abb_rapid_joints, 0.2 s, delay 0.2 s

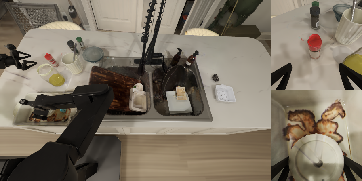R joints -59 10 96 -104 -59 -11 60, 402 127 57, 4 44 -90, 100 -9 0, 93. L joints 50 -41 -41 60 57 -38 -35, 722 271 145, 59 -59 -55, -70 -72 1, 89. Torso joints 15. Base. Camera 190 -409 792, 44 -3 -90, 0 -100 4
T_ROB_R: MoveAbsJ [-59.2,10.1,96.3,-103.7,-58.7,-11.4,60.0], vmax, fine, tool0;
T_ROB_R: g_MoveTo 92.6;
T_ROB_L: MoveAbsJ [49.8,-41.0,-41.4,60.0,56.8,-38.3,-34.6], vmax, fine, tool0;
T_ROB_L: g_MoveTo 88.7;
Set_torso [14.7];
Set_base [0.0,0.0,0.0];

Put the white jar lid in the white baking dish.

T_ROB_R: MoveAbsJ [-58.7,10.1,96.6,-102.8,-57.7,-11.0,58.7], vmax, fine, tool0;
T_ROB_R: g_MoveTo 59.6;
T_ROB_L: MoveAbsJ [51.0,-40.6,-41.4,60.7,57.1,-34.8,-38.2], vmax, fine, tool0;
T_ROB_L: g_MoveTo 88.4;
